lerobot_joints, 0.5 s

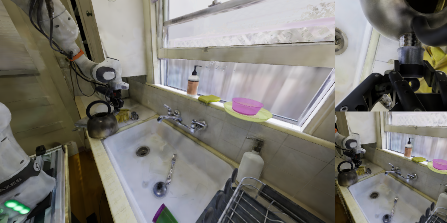R joints 38 12 -2 -132 15 144 7, 417 326 141, -8 13 -99, -27 95 15, 38. Camera 238 -462 500, 58 67 -46, 76 -65 1
{"j1.pos": 37.7, "j2.pos": 12.4, "j3.pos": -2.2, "j4.pos": -131.7, "j5.pos": 14.7, "j6.pos": 144.4, "j7.pos": 6.6, "grip.pos": 43}

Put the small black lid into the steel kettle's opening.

{"j1.pos": 37.6, "j2.pos": 12.4, "j3.pos": -2.2, "j4.pos": -131.7, "j5.pos": 15.0, "j6.pos": 144.5, "j7.pos": 6.5, "grip.pos": 62}
